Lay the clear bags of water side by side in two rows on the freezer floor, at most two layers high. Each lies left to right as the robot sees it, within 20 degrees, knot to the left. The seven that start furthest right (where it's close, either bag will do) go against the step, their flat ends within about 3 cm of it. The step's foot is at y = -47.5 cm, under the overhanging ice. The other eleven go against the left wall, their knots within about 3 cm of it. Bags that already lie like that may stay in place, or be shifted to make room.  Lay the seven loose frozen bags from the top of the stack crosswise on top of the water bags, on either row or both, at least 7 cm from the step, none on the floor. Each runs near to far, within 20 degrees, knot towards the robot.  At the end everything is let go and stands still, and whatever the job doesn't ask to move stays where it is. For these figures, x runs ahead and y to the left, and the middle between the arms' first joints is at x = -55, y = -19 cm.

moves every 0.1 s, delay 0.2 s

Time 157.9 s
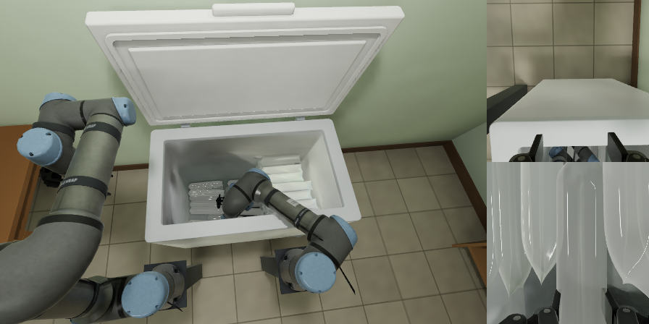C567 R490918311482586452502549587041 L391699305500600500489500599064

R498477501
R497476502
R497475502
R497475502
R497474502
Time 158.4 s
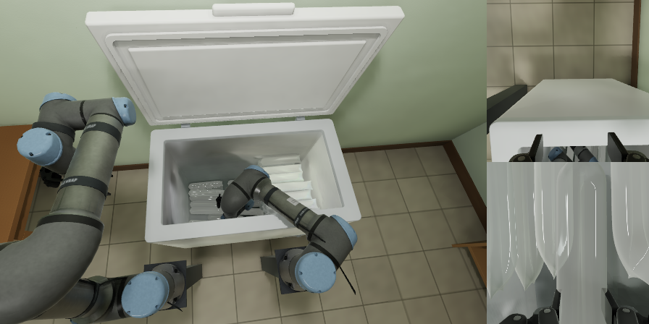C567 R490912311483586452502549587040 L391699305500600500489500599064

R497476502
R498481502
R498487502
R498492502
R498495502
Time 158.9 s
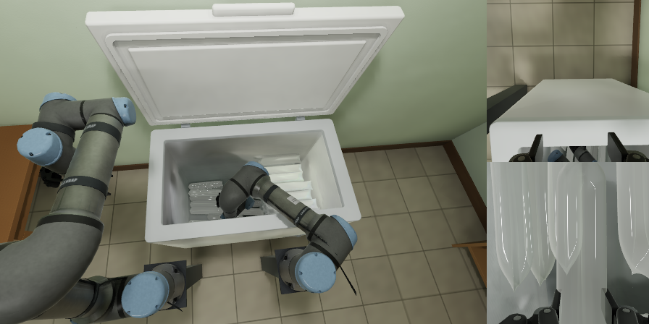C567 R490906311483586452503549587040 L391699305500600500489500599064

R498496502
R497497502
R498498502
R498499501
hold
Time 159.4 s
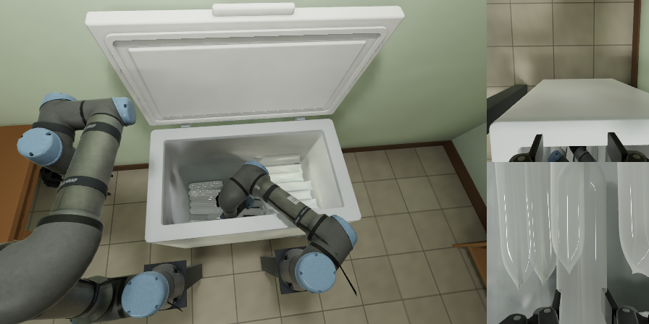C567 R490905311483586452502549587040 L391699305500600500489500599064

hold
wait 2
R483498509501499499490
R449493526504496497490
R432489534506495497490
R439489531505495497490
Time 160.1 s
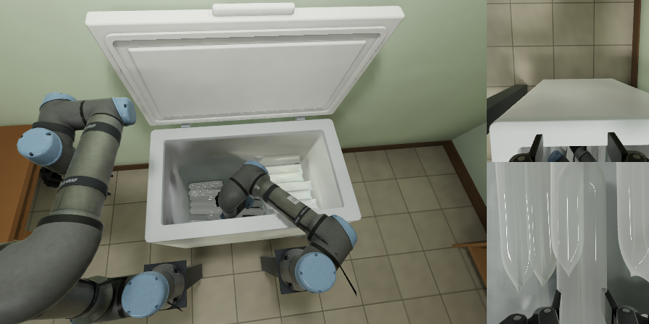C567 R487904312483586452502549587040 L391699305500600500489500599064

R456491521504497498490
R475495512502498499490
R488497506
R494499503
R497499502
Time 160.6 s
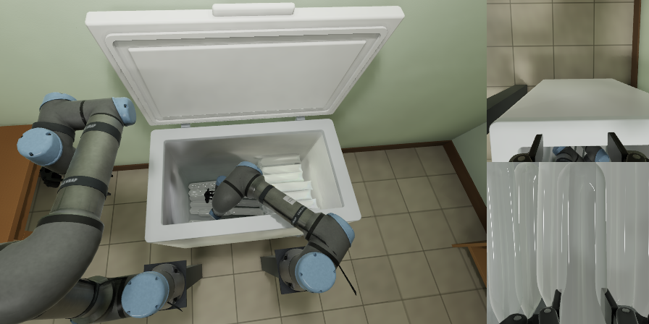C567 R473902320487589456499545589040 L391699305500600500489500599064

hold
hold
hold
hold
hold
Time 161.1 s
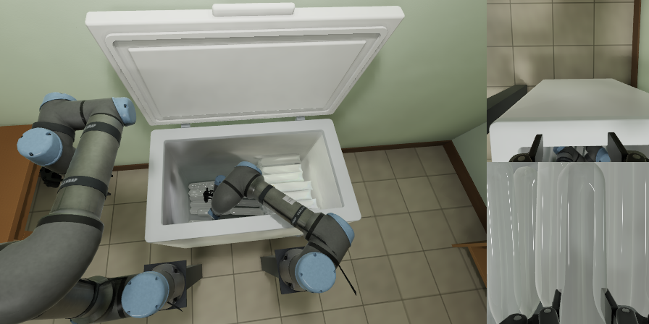C567 R472902320487589456499545589040 L391699305500600500489500599064

R491501505500501502490
R469500518500502508490
R448498531500503513490
R445498532499503514490
R457498526499502512490
R472499517499502508490
R486500508500501504490
R494501503
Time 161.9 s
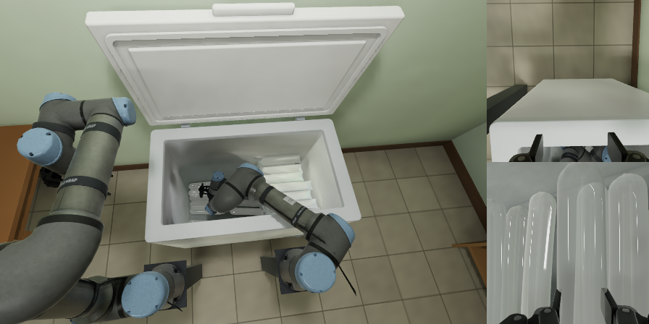C567 R459901328476587456496544590040 L391699305500600500489500599064

hold
hold
R501501499
R501501499
hold
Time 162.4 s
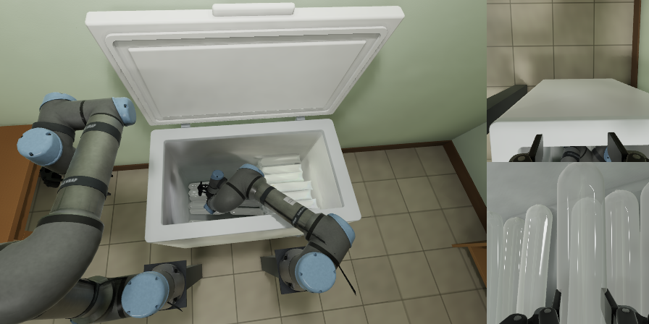C567 R456901330474586456496544590040 L391699305500600500489500599064

hold
R500506500
R499512500
R499517501
R499515501
R499513500
R499511500
R499510500
R499510500
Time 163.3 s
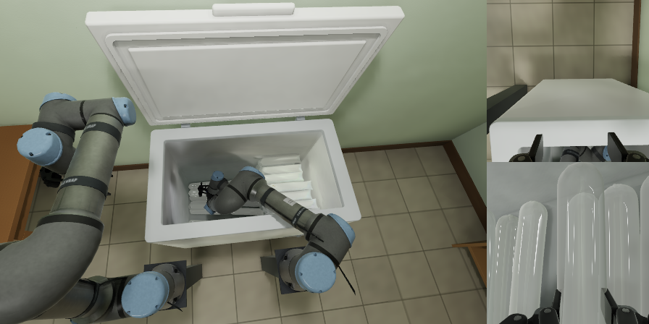C567 R456905330474586456496544590040 L391699305500600500489500599064

R499508500499500500517
R500505500499500500517
R500503500500500500517
R500501500500500500517
R500501501500500500517
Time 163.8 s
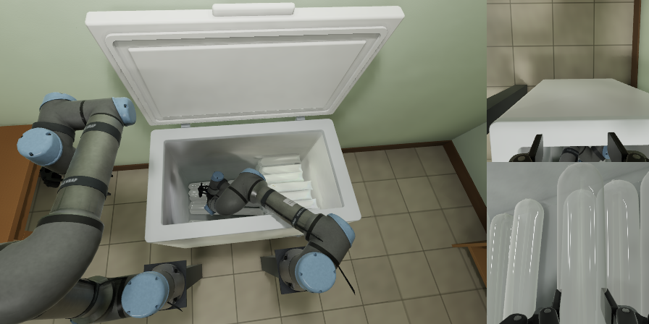C567 R456907330474586456496544589040 L391699305500600500489500599064

hold
hold
hold
hold
hold
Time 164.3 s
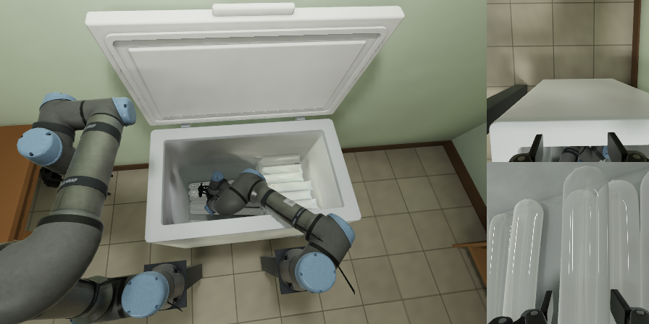C567 R456908330474586456496545589057 L391699305500600500489500599064

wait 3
R502494502
R503489505
R505484508
R503479511
R503482510
R503482510501500501508
R503481511501500501508
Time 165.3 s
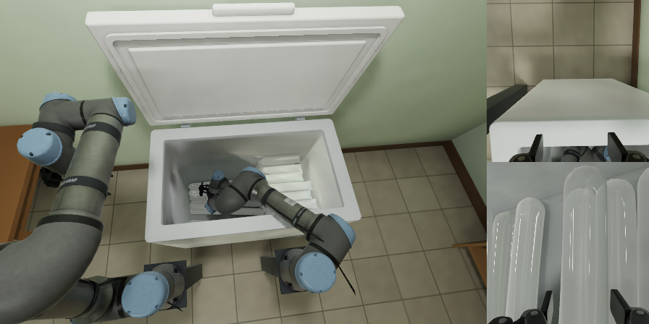C567 R457905331474586456496545589057 L391699305500600500489500599064

R504479511500500501508
R504478512500500500508
R504479511
R504479511
R504479511
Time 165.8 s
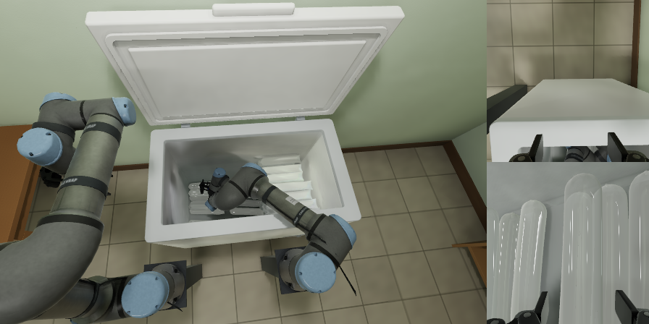C567 R459899334474586456496545589065 L391699305500600500489500599064

R505478512
R505477512
R504479511
R503484509
R501489506
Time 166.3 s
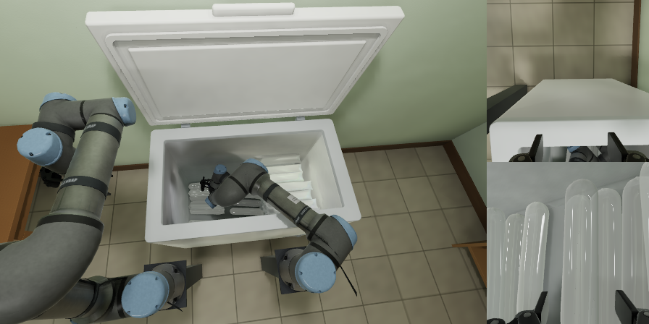C567 R461894336474586456496545589065 L391699305500600500489500599064

R500493504
R499496503
R499497502
R499498502
R499498502
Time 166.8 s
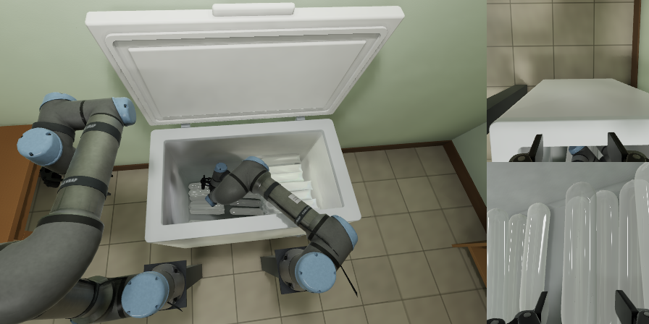C567 R461891338474586456496545589065 L391699305500600500489500599064

R499499501
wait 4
R501498501
R504490504502499499500
R510479509505499498500
R518464514508498497500
R527449518511497495500
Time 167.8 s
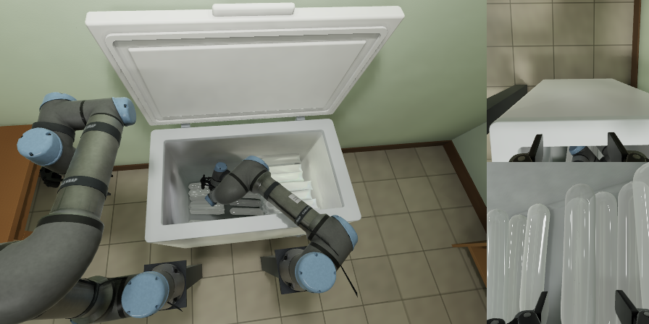C567 R461890339474586456496544590065 L391699305500600500489500599064

R537434520513496493500
R547421520515496492500
R557410518516496491500
R566402514517495490500
R574397508518495489500
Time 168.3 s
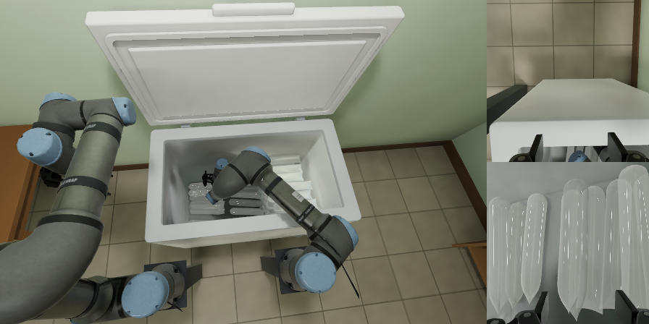C567 R471871344481593467495533594065 L391699305500600500489500599064

R579396502518495489500
R562421499513497492500
R562424495512497492500
R561429492511497493500
R561432490511497493500
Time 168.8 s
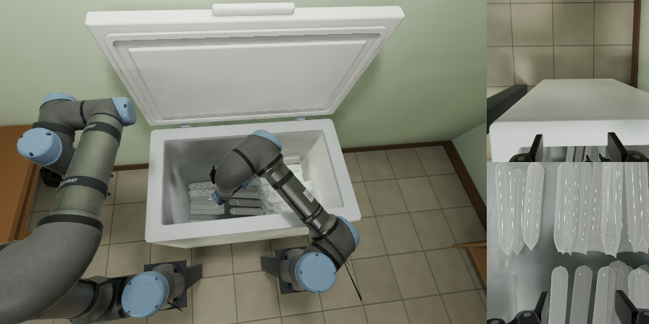C567 R492843346492598483493517598065 L391699305500600500489500599064

R556439489510498493500
R544453491508498495500
R530469493505499497500
R518482496503500498500
R509491498
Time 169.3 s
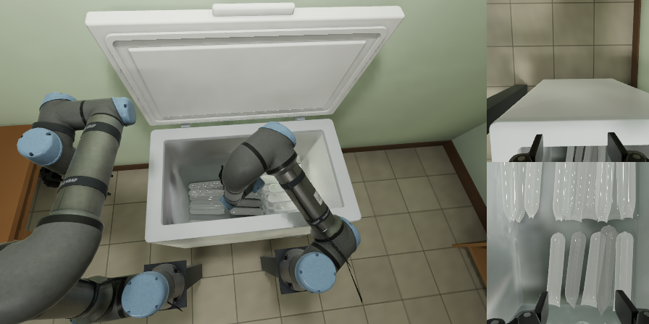C567 R507826344499600492492508599065 L391699305500600500489500599064

R504496499
R502498500
hold
hold
hold
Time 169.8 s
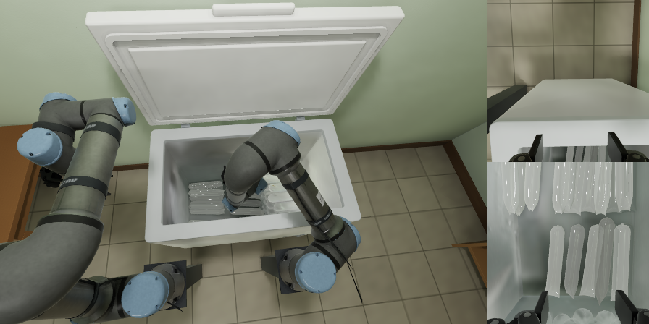C567 R510822343500600494492506600065 L391699305500600500489500599064

hold
R508496504
R530485512498500500500
R564470522496500501500
R602452528493500501500
R590458523494500502500
R615446518492500503500
R634438507492500505500
R611449502493500504500
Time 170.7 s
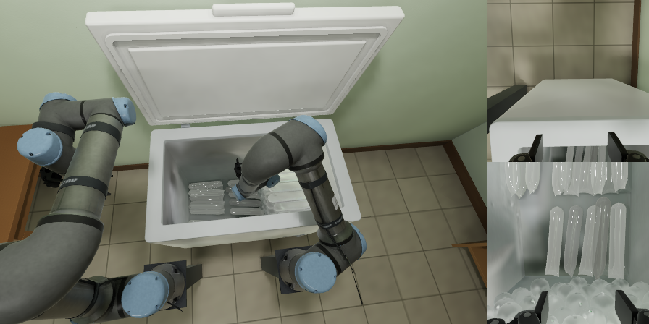C567 R529813350499599490492510599065 L391699305500600500489500599064

R623443490493501506500
R622443479494501507500
R595455479495501506500
R588458474496501506500
R567467476497501505500
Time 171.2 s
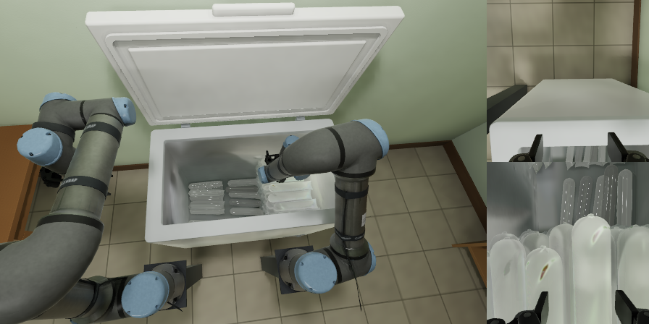C567 R566796350494598483492517598065 L391699305500600500489500599064

R546477482498500504500
R529486488
R515493493
R507497496
R503499498
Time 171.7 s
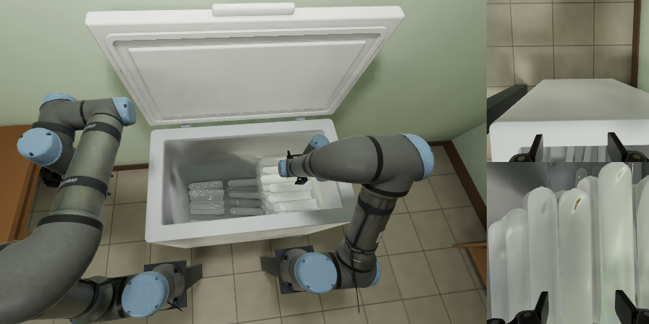C567 R586787344490597480492519598065 L391699305500600500489500599064

hold
hold
hold
hold
hold
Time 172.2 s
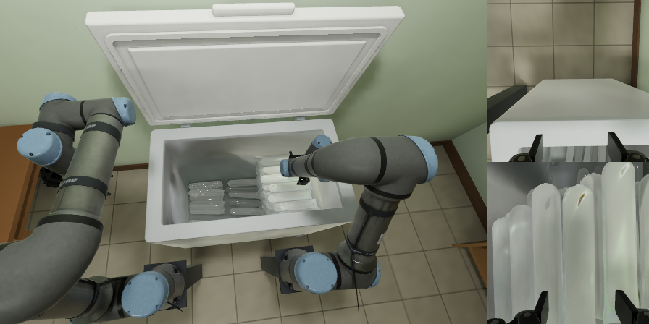C567 R586787344489597480492520598065 L391699305500600500489500599064

R498506499500500500494
R497512498501500499494
R496517497501500499494
R495522496
R496524495
R496524495501500499500
R496524495
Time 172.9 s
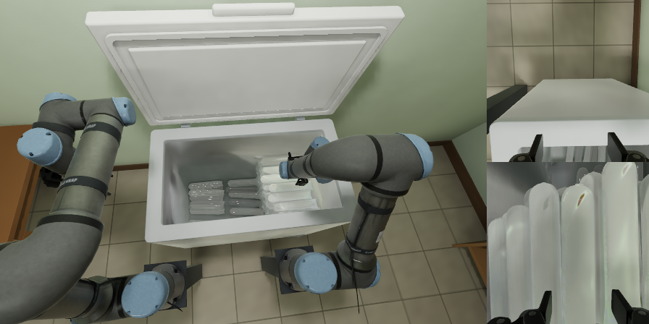C567 R586790343489597480492519598059 L391699305500600500489500599064

R497524495
R497524495
R497525495
R497525495
R497525495
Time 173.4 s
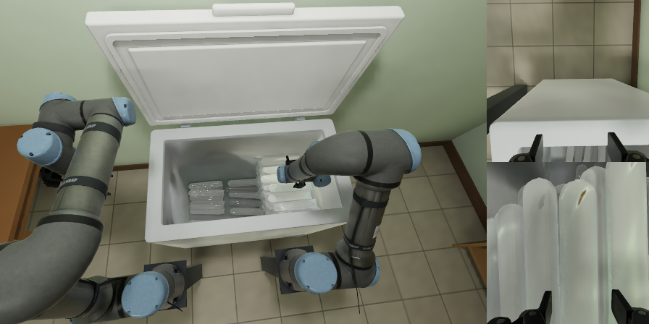C567 R584798342490598481492518598059 L391699305500600500489500599064

R498524495
R498521496
R498518497
R498515498
R498513498
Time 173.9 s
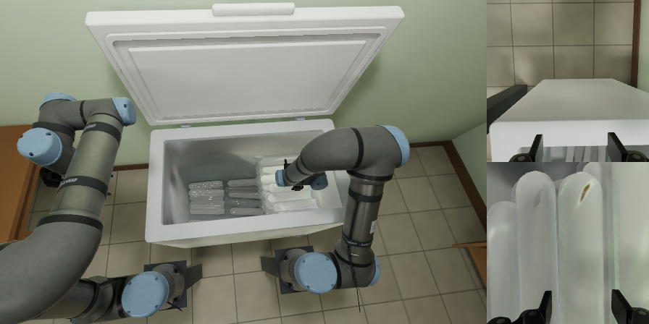C567 R584804340490598481492518598059 L391699305500600500489500599064

R499511498
R499511498
R499508499500500500493
R499506500500500500493
R499504501500500500460
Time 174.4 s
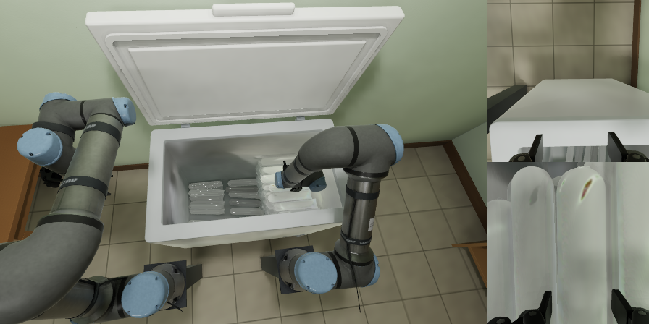C567 R583808340490598481492518598059 L391699305500600500489500599064

R499503501500500500460
R499502501500500500460
R499501500500500500460
R499501500500500500460
R499501500500500500460
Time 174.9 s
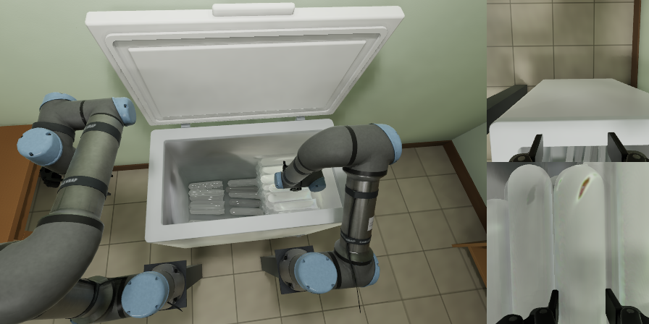C567 R583808340490598481492518598045 L391699305500600500489500599064

R500501500500500500460
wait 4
R499495500
R499489500
R499483500
R500478500
R500476501
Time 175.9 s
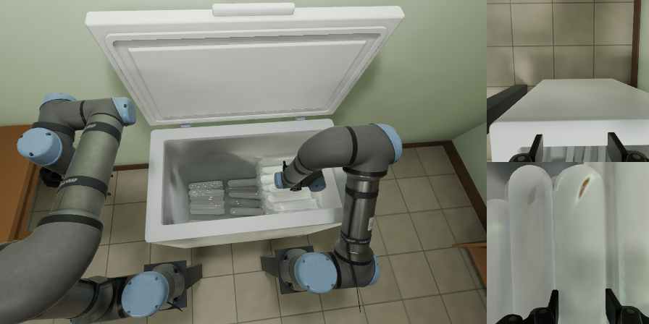C567 R583808340490598481492518598045 L391699305500600500489500599064

R500475501
R500477501
R500483500
R500488500
R500493500
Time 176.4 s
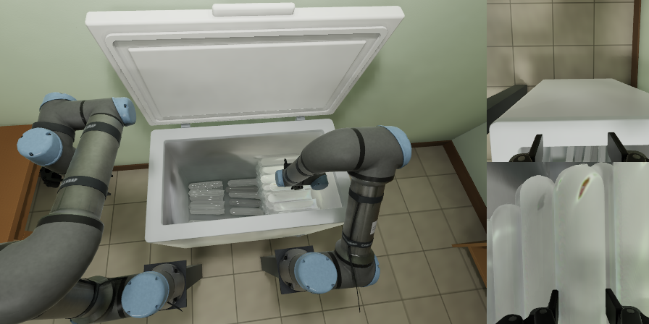C567 R583801340490598481492518598045 L391699305500600500489500599064

R500496500
R500498500
hold
hold
hold
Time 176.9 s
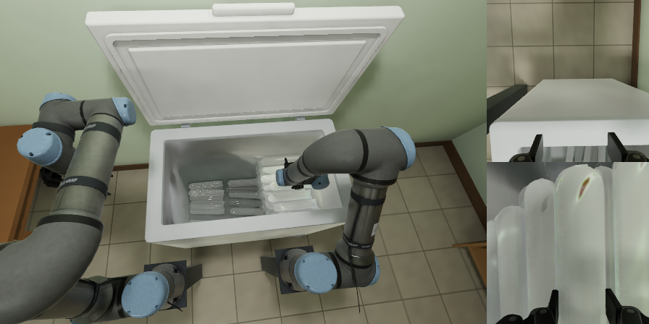C567 R583799340490598481492518598045 L391699305500600500489500599064

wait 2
R496500501500498499490
R486500503499492497490
R470500506499484493490
R452499509499475488490
R434498512499467484490
R418496512500460481490
R407493511501455479490
R400490508503452478490
